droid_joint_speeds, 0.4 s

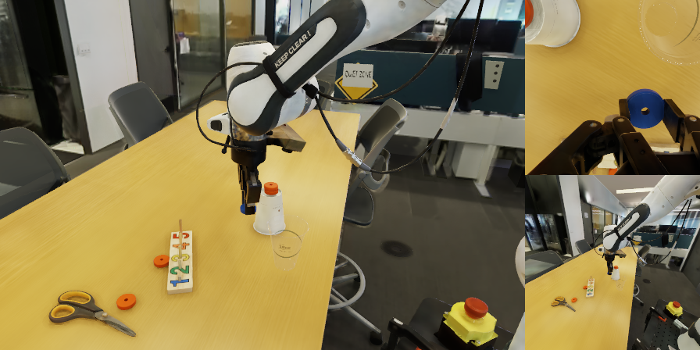R joints -24 12 22 -123 -9 136 -51, 568 -34 148, 1 -3 -100, -82 58 -3, 37. Camera 90 485 555, 58 -69 -43, -75 -66 3

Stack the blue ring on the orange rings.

[-0.10, 0.11, -0.09, 0.26, 0.01, -0.15, -0.21, 1.00]
